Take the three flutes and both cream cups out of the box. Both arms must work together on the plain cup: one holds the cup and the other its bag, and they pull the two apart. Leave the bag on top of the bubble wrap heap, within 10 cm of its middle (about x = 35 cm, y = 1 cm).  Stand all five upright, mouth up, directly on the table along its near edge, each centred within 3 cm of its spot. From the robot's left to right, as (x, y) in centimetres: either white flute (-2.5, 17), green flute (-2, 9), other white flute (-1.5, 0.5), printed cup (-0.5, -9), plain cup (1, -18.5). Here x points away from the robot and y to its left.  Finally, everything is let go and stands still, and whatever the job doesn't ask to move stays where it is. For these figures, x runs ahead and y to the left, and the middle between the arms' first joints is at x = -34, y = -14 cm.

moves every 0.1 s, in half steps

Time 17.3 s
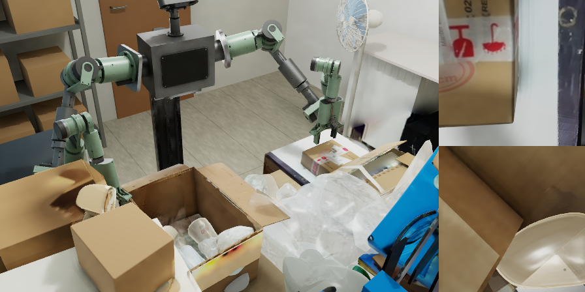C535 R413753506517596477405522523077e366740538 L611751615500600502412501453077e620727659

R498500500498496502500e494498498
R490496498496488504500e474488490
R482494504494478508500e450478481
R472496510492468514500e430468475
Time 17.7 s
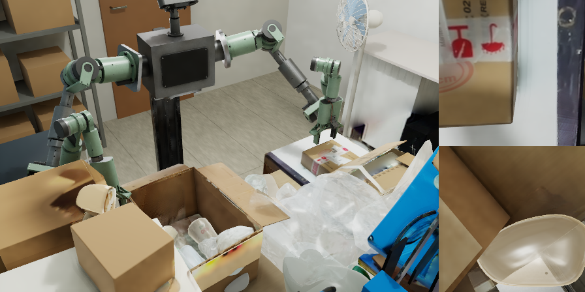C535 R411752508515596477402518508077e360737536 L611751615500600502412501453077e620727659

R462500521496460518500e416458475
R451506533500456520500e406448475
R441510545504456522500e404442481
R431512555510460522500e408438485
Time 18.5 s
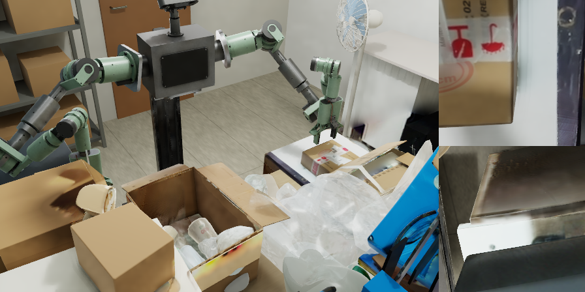C535 R387757528497600493410494456077e328717530 L611751615500600502412501453077e620727659

R486498508e488488498
R498498496
R500498494
R500496496
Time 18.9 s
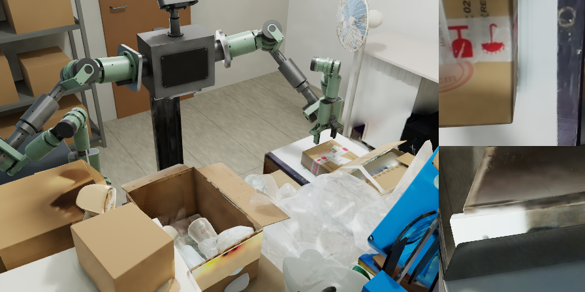C535 R386757529496600494411494455077e326715530 L611751615500600502412501453077e620727659

R502498496
R502498496
hold
R498498500e494496502
R496496504504494496500e478488508
R492490512508486492500e458476515
R488482516508480490500e442462523
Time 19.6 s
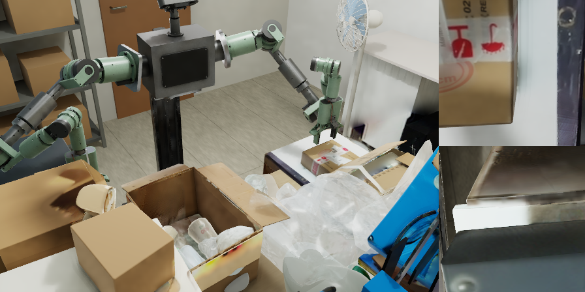C535 R385755531501600498414499448077e320711532 L611751615500600502412501453077e620727659

R488472518510474486500e428446527
R492462522510470482500e419432533
R498448524508468478500e419416535
R508434522506466476500e425400533
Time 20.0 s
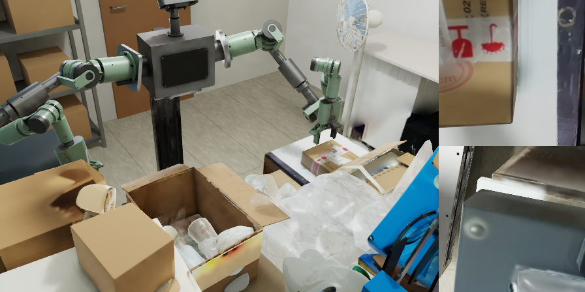C535 R385745535516599506431516429077e304696538 L611751615500600502412501453077e620727659

R520422522504462476500e438386525
R534414523500460474500e454380519
R548406523498460474500e470376514
R558408525498462476500e486378504
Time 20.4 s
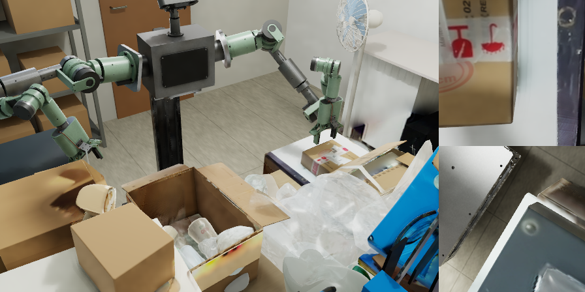C535 R394726540532594514461527412077e295671542 L611751615500600502412501453077e620727659

R566410523496462476500e500386498
R570418525496466476500e510402494
R570428525496472478500e516416492
R562442521498476482500e520432488
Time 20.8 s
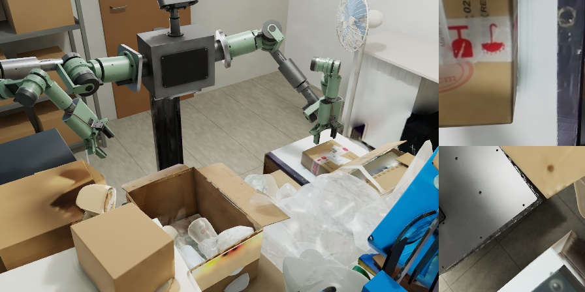C535 R409709545544587521490528405077e297651541 L611751615500600502412501453077e620727659

R544460517500482488500e518450488
R526478510500492494500e512472494
R510492504e504490498
hold
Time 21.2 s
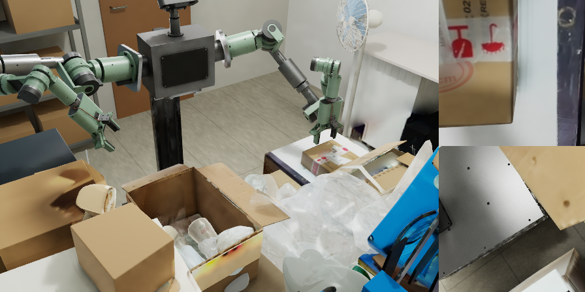C535 R414704547547585524496529404077e299645540 L611751615500600502412501453077e620727659

hold
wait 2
R502498490498498500500e504492498
R513488460490494500500e518466490
R527478424482490502500e540436479
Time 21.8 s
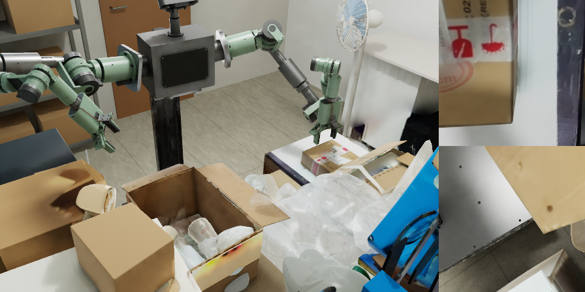C535 R416703541546586521500523403077e303640538 L611751615500600502412501453077e620727659

R546470397474482506500e569416463
R566472383472474506500e597410449
R592480383472468506500e621418440
R620492394472462506500e645436430
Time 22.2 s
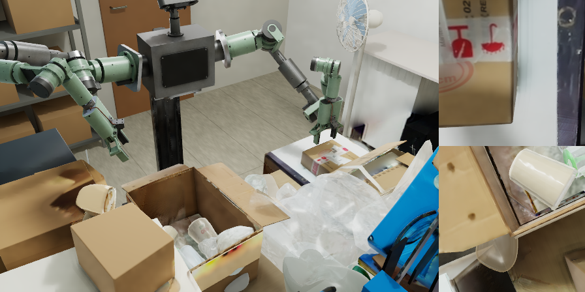C535 R432696516540591510522502402077e324623527 L611751615500600502412501453077e620727659

R641512412476456504500e661464426
R649532436482456500500e661494432
R645546462488460498500e649518442
R628552482492466498500e629532454
